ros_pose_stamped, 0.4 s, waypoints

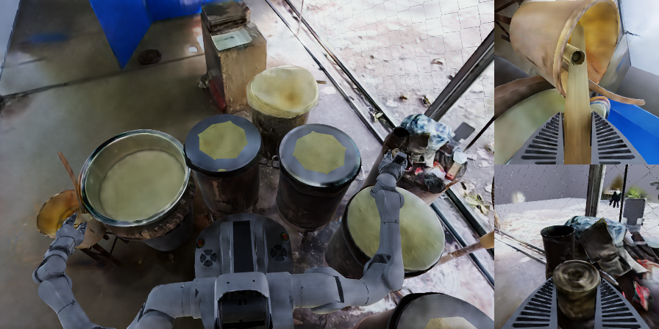R 602 -770 407, 69 -60 -40, -65 -76 0, 60. L 429 741 323, 83 18 -53, 36 55 75, 43. Camera -132 -21 1504, 56 -2 -83, -6 -100 -2
right_pose: {position: {x: 0.6017, y: -0.7705, z: 0.4073}, orientation: {x: 0.785, y: -0.292, z: 0.512, w: 0.191}}
right_gripper: {position: 0.0600}
left_pose: {position: {x: 0.4294, y: 0.7412, z: 0.3227}, orientation: {x: 0.370, y: 0.791, z: 0.294, w: 0.388}}
left_gripper: {position: 0.0435}

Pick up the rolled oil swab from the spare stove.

right_pose: {position: {x: 0.6019, y: -0.7703, z: 0.4072}, orientation: {x: 0.786, y: -0.292, z: 0.511, w: 0.191}}
right_gripper: {position: 0.0469}
left_pose: {position: {x: 0.4463, y: 0.7629, z: 0.2957}, orientation: {x: 0.225, y: 0.802, z: 0.271, w: 0.481}}
left_gripper: {position: 0.0278}
